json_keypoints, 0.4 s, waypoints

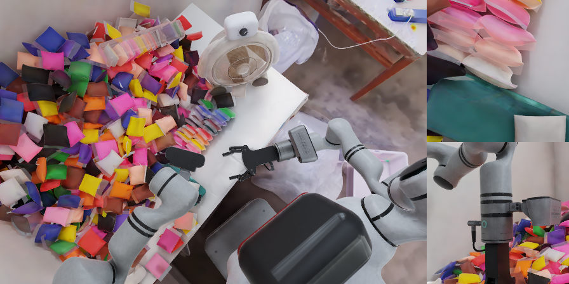R 246 -71 135, 37 93 -3, 93 -37 0, 64. L 261 82 49, 0 0 -100, -80 -60 0, 47. Camera 180 42 849, 21 -16 -97, -61 -79 0
{"right": {"points": [201.4, -182.0, 139.0, 207.2, -55.0, 134.9, 285.3, -86.5, 134.8]}, "left": {"points": [260.6, 81.8, 169.2, 234.0, 61.4, 49.2, 288.1, 101.8, 49.3]}}

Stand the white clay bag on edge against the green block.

{"right": {"points": [201.4, -182.0, 139.1, 207.2, -55.1, 134.9, 285.3, -86.5, 134.8]}, "left": {"points": [260.2, 80.6, 175.2, 240.1, 66.0, 55.3, 278.9, 95.0, 55.0]}}
